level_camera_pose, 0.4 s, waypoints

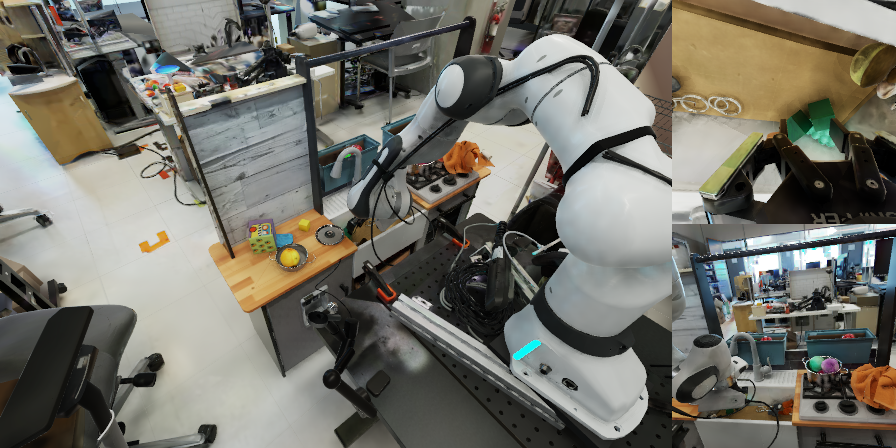R 64 828 827, -29 94 16, -63 -6 -77, 53. Camera 781, 0 70 72, 100 1 0
R516707457471594516437494423053

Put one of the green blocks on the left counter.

R517704455472594518437496422053
